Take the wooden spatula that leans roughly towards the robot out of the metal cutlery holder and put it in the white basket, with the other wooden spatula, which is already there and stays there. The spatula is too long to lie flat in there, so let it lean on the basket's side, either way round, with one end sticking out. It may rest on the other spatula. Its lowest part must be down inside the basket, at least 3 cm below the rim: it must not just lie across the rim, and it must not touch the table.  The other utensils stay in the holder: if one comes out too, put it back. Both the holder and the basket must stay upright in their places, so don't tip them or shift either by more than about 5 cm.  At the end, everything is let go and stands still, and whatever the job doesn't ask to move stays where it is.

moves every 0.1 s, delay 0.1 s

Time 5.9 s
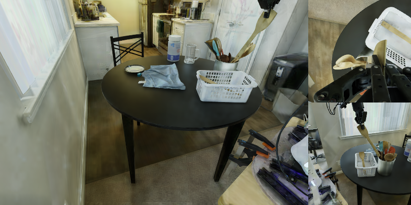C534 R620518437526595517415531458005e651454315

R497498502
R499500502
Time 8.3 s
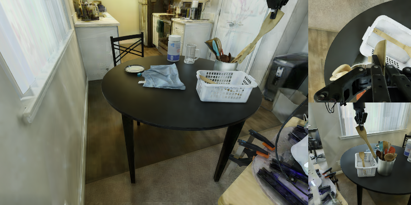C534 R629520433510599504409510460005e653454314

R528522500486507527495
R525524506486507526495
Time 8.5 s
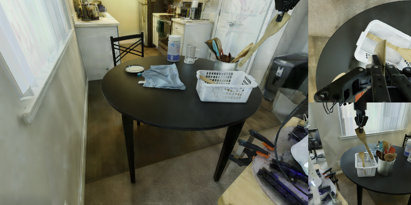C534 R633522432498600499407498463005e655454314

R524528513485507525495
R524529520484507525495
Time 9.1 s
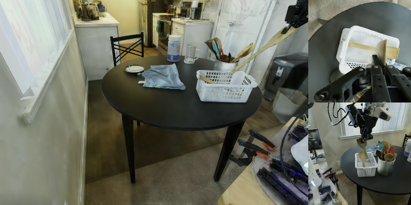C534 R643535434453586481416450478005e654453331

R518547537485505518495
R517553537485504517495
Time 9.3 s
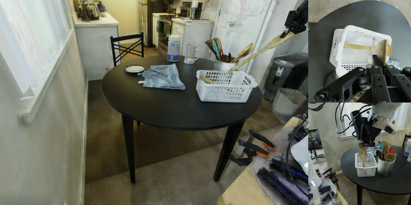C534 R645540436441578477423437485005e650453343

R512565535485504516495
R508575533485503516495
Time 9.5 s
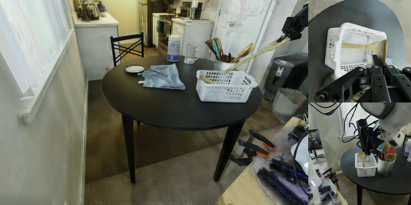C534 R646546440432569475431428491005e645456357

R499579527487502513495
R491580522489501511495
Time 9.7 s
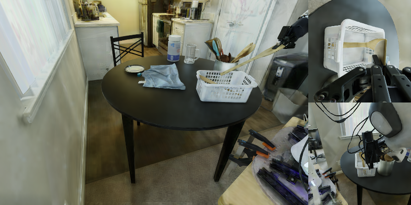C534 R647556444425560473438422498005e642462372

R484570515491500507495
R481558511493499505495
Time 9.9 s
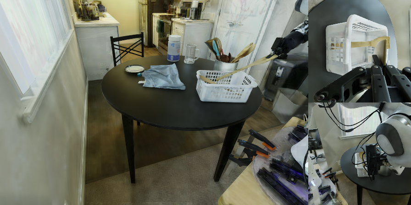C534 R645568446421554472443418503005e641469383

R482543509496499502495
R485533508
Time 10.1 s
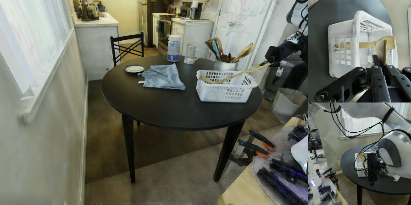C534 R641577446419550470446416505005e640474389

R489527508
R491526508
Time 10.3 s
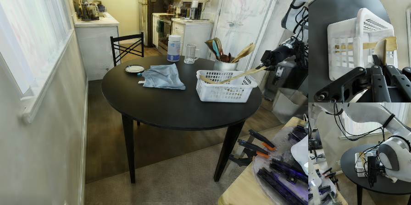C534 R638581446418548469448415506005e639477391

R495521508
R498517506499500497495
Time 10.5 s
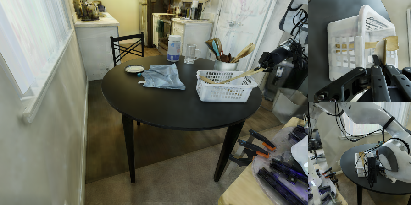C534 R637584447418548469448415505005e639478392

R501513505499500497495
R502511506499501497495
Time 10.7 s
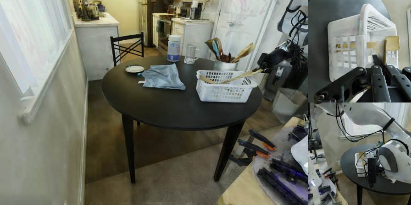C534 R636585447418548468448415506005e638479393

R503510506500501497495
R503510506500501497495
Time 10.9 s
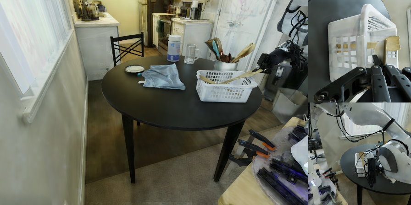C534 R636585447418548468448415506005e638479393

R502508505
R501506504
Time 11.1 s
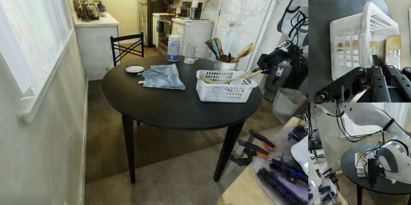C534 R637586447419549469447415505005e638479393

R500503503
R501502502
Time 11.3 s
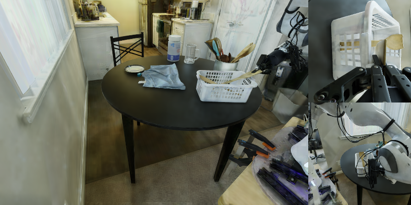C534 R636587448419549469447416505005e638479393

R502502501
R502502501
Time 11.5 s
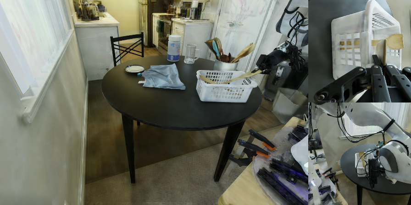C534 R636587448419549469446416505005e638479393

R502502500
R502501500499500499540
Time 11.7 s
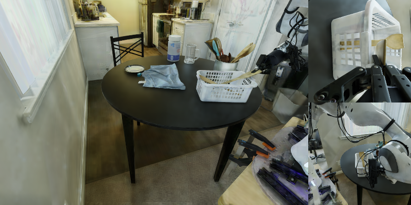C534 R636587448419549469446416506005e638480393

R502501500500500499540
R501501500500500500540
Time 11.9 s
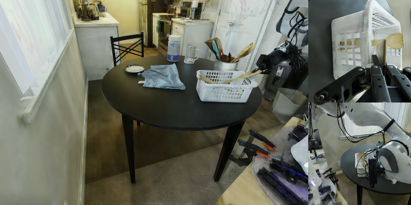C534 R637587449419550469446416506010e638480393

R499499499500499501540
R507491502500499501537
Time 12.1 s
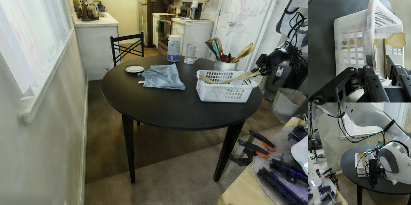C534 R637588449419551469445417506029e638480394

R515485505500499501527
R529472510500499501519
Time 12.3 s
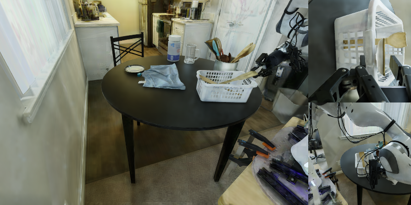C534 R639588450420551470445417506052e639480394

R539461512499499501509
R539457509498498501500
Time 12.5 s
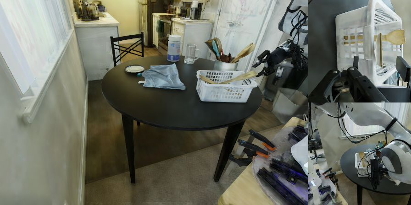C534 R642585452419551471445417506061e641480394

R535457507498498501500
R521470501497497501500
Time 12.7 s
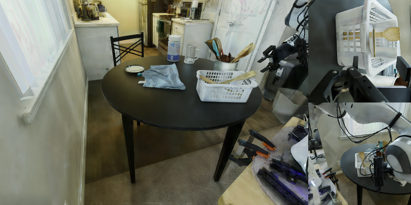C534 R648579455419551472445416506061e644480394

R510482497497496501500
R502492493497496500500
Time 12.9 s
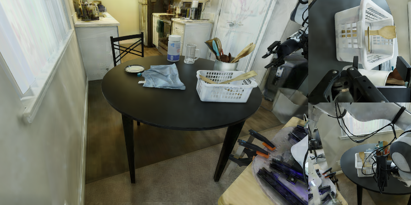C534 R652574456418551473446416506061e646480394

R498496492497496500500
R498497491497496501500
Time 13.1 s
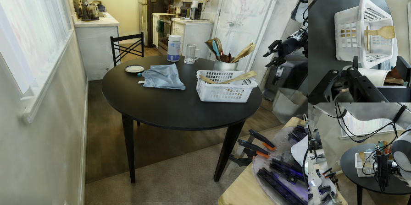C534 R652574456419551472446416506061e647480394

R498496491497497501500
R498496493498497500500
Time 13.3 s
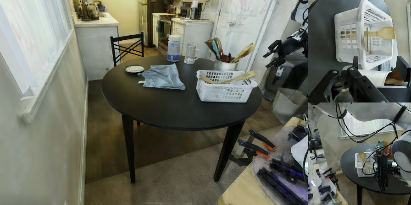C534 R652574456419550471446416506061e647481394

R499497496
R500498498
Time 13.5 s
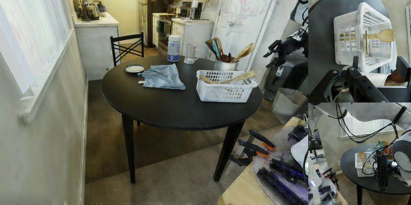C534 R652573455419550469446416506061e647481394

R500498499
hold
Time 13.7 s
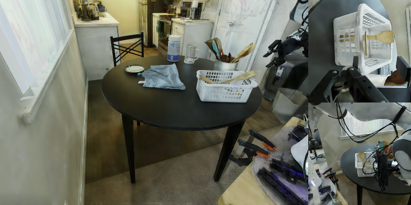C534 R652573454419550468446416506061e646481394

hold
hold
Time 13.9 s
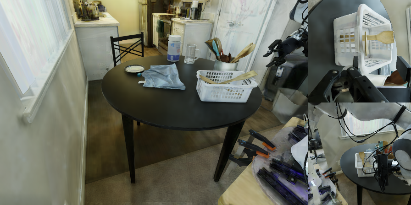C534 R652573454420550468446416506061e646481394

hold
hold
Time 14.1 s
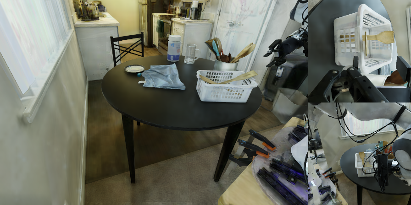C534 R652573454420550468445416506061e646481394

hold
hold
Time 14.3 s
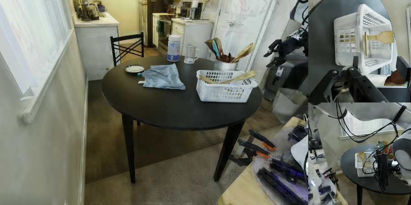C534 R652573454420550468445416506061e646481394

hold
hold
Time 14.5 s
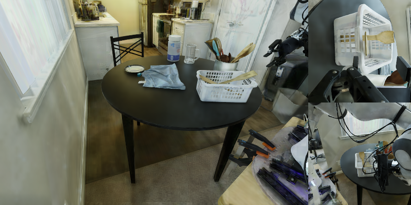C534 R652573454420550468445416506061e646481394

hold
hold
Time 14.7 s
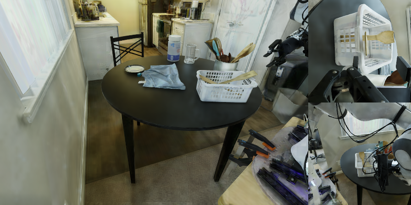C534 R652573454420550468445416506061e646481394

hold
hold
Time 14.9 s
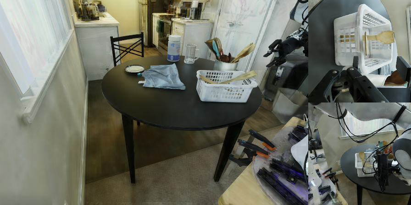C534 R652573454420550468445416506061e646481394

hold
hold
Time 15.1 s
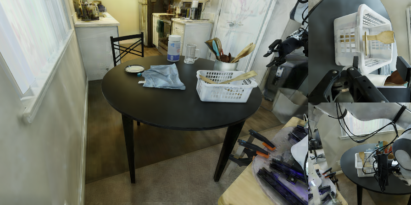C534 R652573454420550468445416506061e646481394

done
